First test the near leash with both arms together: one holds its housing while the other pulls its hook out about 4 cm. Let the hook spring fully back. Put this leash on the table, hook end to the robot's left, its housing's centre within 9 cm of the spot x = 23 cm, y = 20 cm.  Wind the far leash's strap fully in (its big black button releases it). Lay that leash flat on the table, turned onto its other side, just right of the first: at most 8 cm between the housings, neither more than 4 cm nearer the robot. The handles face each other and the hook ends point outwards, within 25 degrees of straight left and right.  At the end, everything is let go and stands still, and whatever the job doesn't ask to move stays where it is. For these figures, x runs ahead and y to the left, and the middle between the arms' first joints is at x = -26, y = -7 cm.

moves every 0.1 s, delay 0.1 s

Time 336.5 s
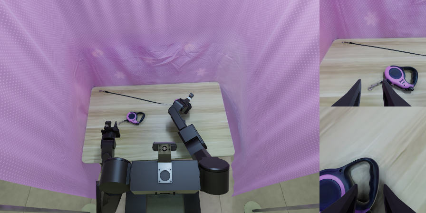C560 R551811426542581542570501429036e561781344 L429776379500531595600500501029e422791262

R507521502498501502500
R504511503
R503507501
R500504501
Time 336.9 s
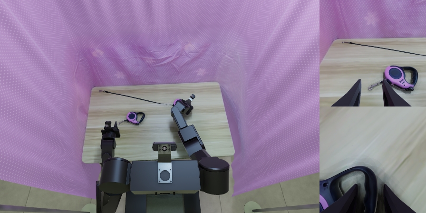C560 R555818427542581541570500429036e560782342 L429776379500531595600500501029e422791262

hold
R499500501500500501464
R500500501500500501464
R500500501500501501480
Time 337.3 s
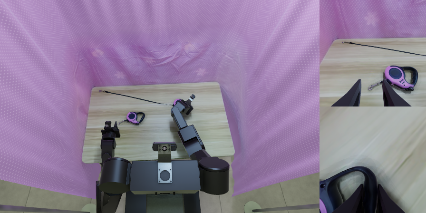C560 R555818427541581541570500429019e559782342 L429776379500531595600500501029e422791262

R500499501500501501483
R500499501500500500483
R500500501500500500483
R502496502500499500490
R503493502500498500490
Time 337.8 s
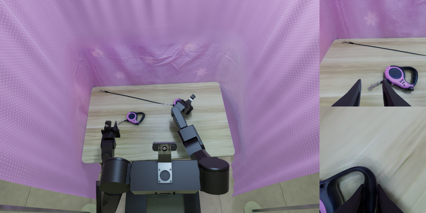C560 R554819427541582540570500429018e560782342 L429776379500531595600500501029e422791262

R516489511501489499490e530495502
R528485520502481499490e545494500
R545483524503479496490
R542485525504478498490
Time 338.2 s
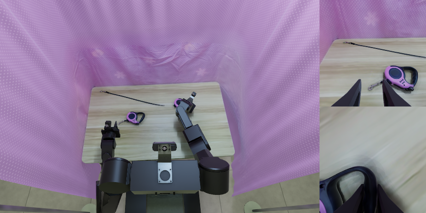C560 R559818432531584545583499445018e569780342 L429776379500531595600500501029e422791262

R539486526504477499490
R542487526504478499490
R547487527504479498490
R548490528502479498490
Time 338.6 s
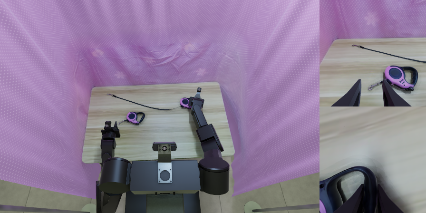C560 R569818441509583555598502480018e586775341 L429776379500531595600500501029e422791262

R546497523501482497490
R544502520500485497490
R530506512499492498490
R522507505499499497490
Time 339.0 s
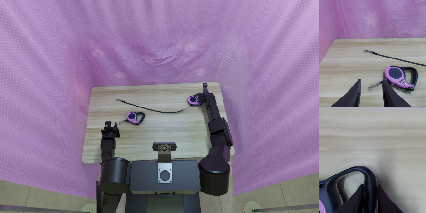C560 R582817451494581558600503508018e597765346 L429776379499531595600500501029e422791262

R509504501
R506499501
R506498500500499498518
R506499500500499498518
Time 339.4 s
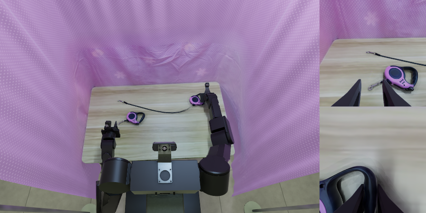C560 R584819451493582557600502509019e597763348 L429776379499531595600500501029e422791262

R507491495500500498515
R507482490
R503471487501507500509
R497470483499515502509
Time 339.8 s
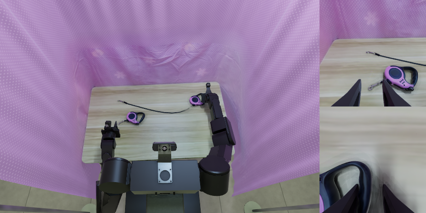C560 R587817448497584554600500504035e599764346 L429776379499531595600500501029e422791262

R487473489499520504515
R486477496499523505512
R478484499498523506517
R480486499497523505512
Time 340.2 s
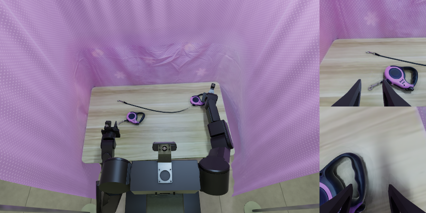C560 R589812441512588545595503468052e596768343 L429776379499531595600500501029e422791262

R485483501498524505517
R490484502497525505512
R491490499495526505517
R492494496494526505512
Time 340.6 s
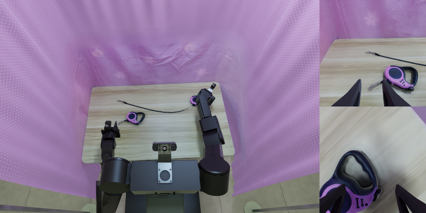C560 R584807439522592533575506434072e585768350 L429776379499531595600500501029e422791262

R492495496493526505517
R493495496493527505512
R494495497494522504513
R495496497495517503508
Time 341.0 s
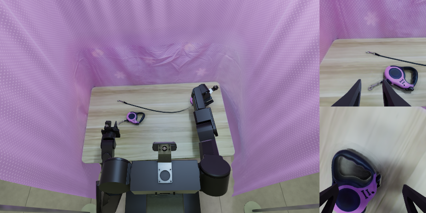C560 R582805436524596515543504410091e576761359 L429776379499531595600500501029e422791262

R498499497496512502507
R497499499497508502505
R496499500499504501500
R496499501
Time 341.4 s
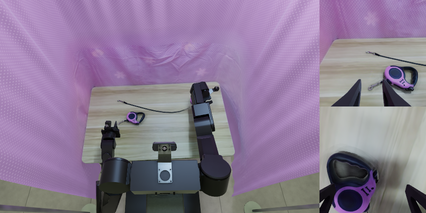C560 R582805435524597507527500404098e572755364 L429776379499531595600500501029e422791262

R497499501
R498499501
R498499501
R498499501
R498499501
R498499502
R498499502
R498499501
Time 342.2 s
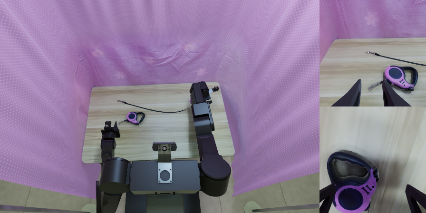C560 R581805435524597506527500404098e571755364 L429776379499531595600500501029e422791262

hold
hold
hold
R501499502500496500483
R500499504500492500483
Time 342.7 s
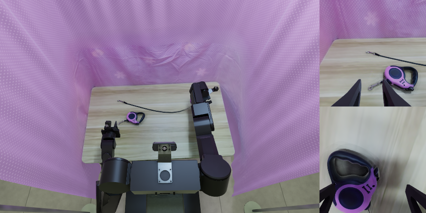C560 R580805435523597507528500404094e571755364 L429776379499531595600500501029e422791262

R505506505500490499469
R509512506501489498479
R512525501500495499490
R516535496
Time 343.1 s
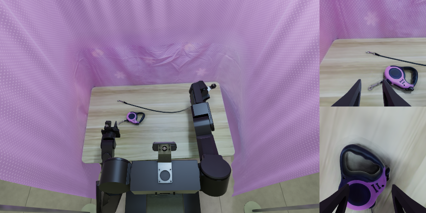C560 R579806440522597513543502410059e571755364 L429776379499531595600500501029e422791262

R511534493496502501500
R507527493496502502500
R501513498
R499508498
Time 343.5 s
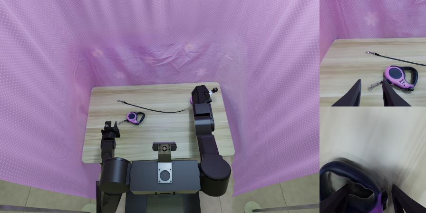C560 R584817439523597511542501409059e571755364 L429776379499531595600500501029e422791262

R498507498
R498506497
R498503498
R497503498
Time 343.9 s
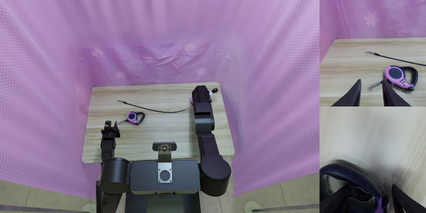C560 R585818439522597511541501409059e571753365 L429776379499531595600500501029e422791262

R497503498499500500460
R497503498499500500460
R498502498499500501460
R499503498499500501471
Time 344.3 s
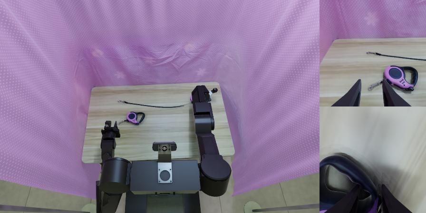C560 R584818439523597511541500409030e571753365 L429776379499531595600500501029e422791262

R501503498500500500472
R500503497499500500472
R501501500500500500472
R501501500
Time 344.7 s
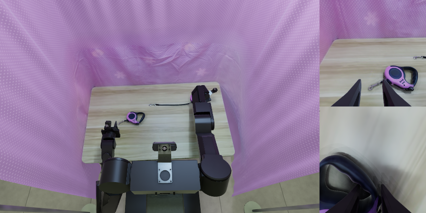C560 R584818439522597511542501409029e571753366 L429776379499531595600500501029e422791262

hold
hold
hold
hold
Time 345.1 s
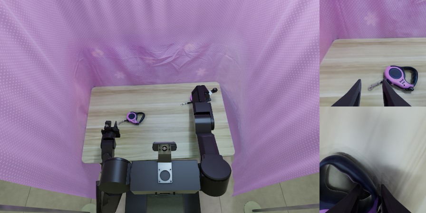C560 R584818439522597511542501409029e571753366 L429776379499531595600500501029e422791262

hold
hold
R495489499502498503490 L506500502501504499506
R488477499505495506490 L512499504503507498506
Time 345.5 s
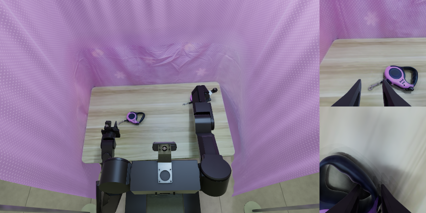C560 R582818439519598510541501409029e571754364 L430775380500531595600499500030e421791262

R484465504513490506490 L520500507504511497514
R483448509517488510490 L526503510504514494512
R481446512520487511490 L528504512504515494517
R478453510521487511490 L528505512504515495512
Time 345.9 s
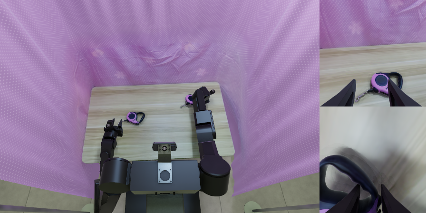C560 R573811435499598518551516415029e575766355 L438772382518521596598495483047e418790264

R471468501518488515490 L529506511504515495516
R473479494516488515490 L529506511504515494511
R475478494516489515490e511518477 L529506511504515494514
R474474496517489515490e511514480 L528506512504515495510
